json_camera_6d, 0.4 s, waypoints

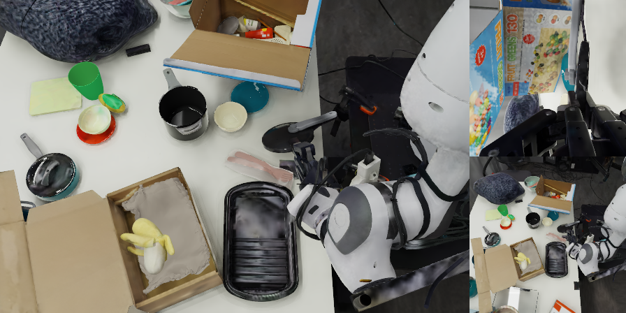R 131 -25 858, -25 -66 70, 16 69 71, 10. Camera 854, -3 -46 -89
{"arm": {"position": [0.131, -0.025, 0.858], "rotation": [0.954, -0.292, 0.067, 0.161, 0.690, 0.706], "gripper": 0.010}}

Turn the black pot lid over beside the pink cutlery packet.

{"arm": {"position": [0.162, -0.021, 0.907], "rotation": [0.898, -0.406, 0.169, 0.158, 0.658, 0.736], "gripper": 0.000}}
